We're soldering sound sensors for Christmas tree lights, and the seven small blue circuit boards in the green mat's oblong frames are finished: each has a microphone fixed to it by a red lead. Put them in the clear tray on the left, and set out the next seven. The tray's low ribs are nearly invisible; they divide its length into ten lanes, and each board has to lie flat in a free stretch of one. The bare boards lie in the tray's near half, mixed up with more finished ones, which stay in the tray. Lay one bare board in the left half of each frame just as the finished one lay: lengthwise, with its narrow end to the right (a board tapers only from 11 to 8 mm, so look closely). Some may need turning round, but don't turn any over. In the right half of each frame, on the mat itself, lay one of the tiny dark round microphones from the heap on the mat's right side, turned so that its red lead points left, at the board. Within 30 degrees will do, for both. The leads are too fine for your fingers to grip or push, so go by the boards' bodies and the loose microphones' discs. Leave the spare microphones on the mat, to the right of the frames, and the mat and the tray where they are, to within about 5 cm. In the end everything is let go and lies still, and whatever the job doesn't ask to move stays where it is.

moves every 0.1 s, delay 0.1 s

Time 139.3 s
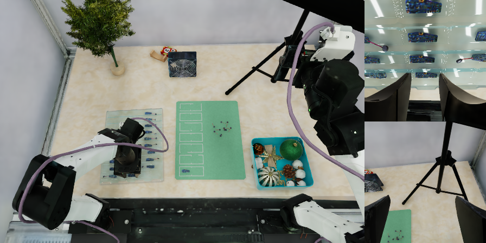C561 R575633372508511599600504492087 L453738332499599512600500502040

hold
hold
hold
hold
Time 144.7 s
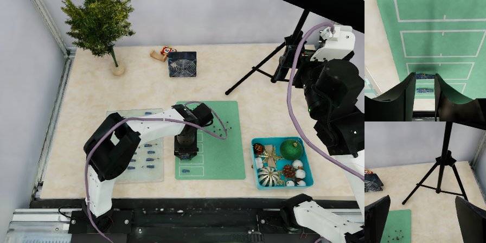C561 R575633372508511599600504492087 L501736347500599512600500498027

hold
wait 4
L500501499
L501502499
L501504499
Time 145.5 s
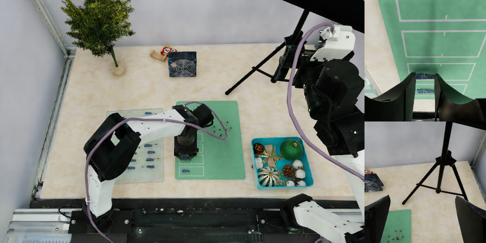C561 R575633372508511599600504492087 L501736347499599512600501498027

L501504499
L501503500
L501502500
L501501501500500499514
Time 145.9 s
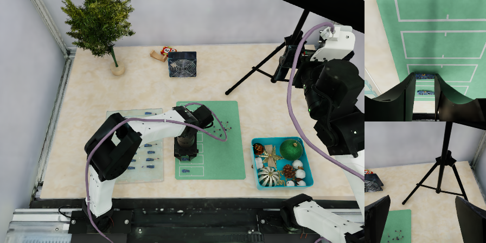C561 R575633372508511599600504492087 L501737347499599512600502498027

L501500501500500499513
L501500500500500500511
hold
hold
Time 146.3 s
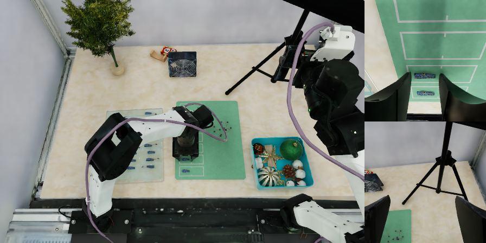C561 R575633372508511599600504492087 L501738347499599512600501498040

hold
L502493501
L503487502501500499500
L503480502
L502474502
L488469500
L474467497
L461464495501499499500
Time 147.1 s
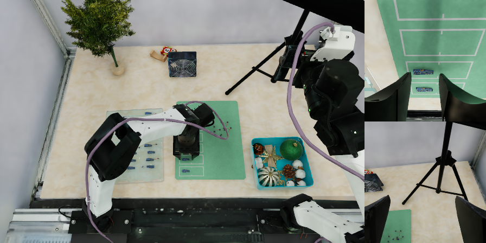C561 R575633372508511599600504492087 L502735347499599512600501498040

L466469495
L462476496
L459485494500500500500
L453490491
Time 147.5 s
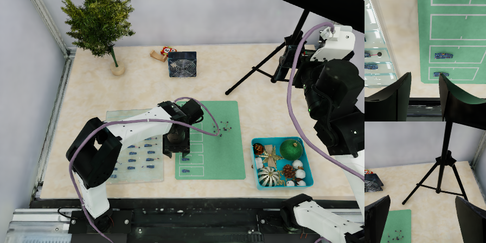C561 R575633372508511599600504492087 L492728345499599513600501500040

L452488494
L454487496501501497500
L458489496501501497500
L458492495501501497500
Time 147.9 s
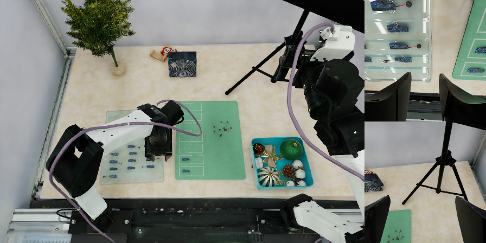C561 R575633372508511599600504492087 L477727343496599511600503503040

L459494495501502497500
L461495494501502497500
L462498496502503497500
L466500497502503496500
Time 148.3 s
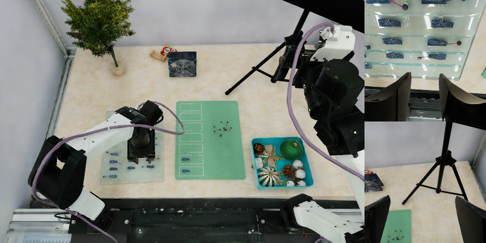C561 R575633372508511599600504492087 L463727341496599510600504506040

L470501497502503496500
L476500498502503496500
L485499500503504496500
L493502501503504496500
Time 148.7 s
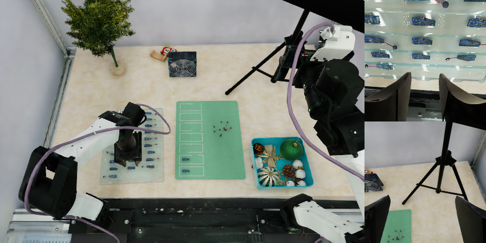C561 R575633372508511599600504492087 L453729339496599510600504507040

L498505502503504496500
L501507503503503497500
L502506503503502497500
L502506504502501497500
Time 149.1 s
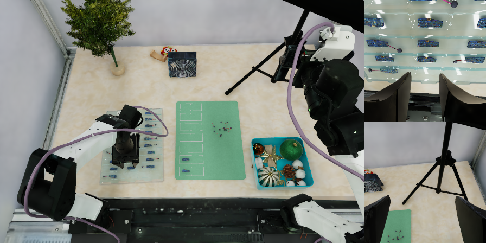C561 R575633372508511599600504492087 L452731338496599510600503504040

L502507503502501497500
L502509503501501497500
L501507502501501497500
L501505502
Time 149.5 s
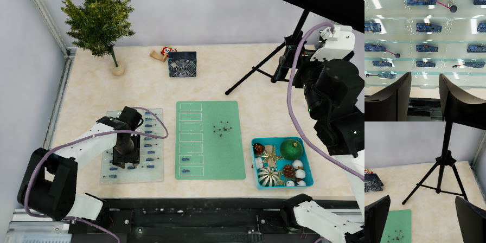C561 R575633372508511599600504492087 L452733339497599512600502504040

L501501502501501497500
L501500502
hold
hold
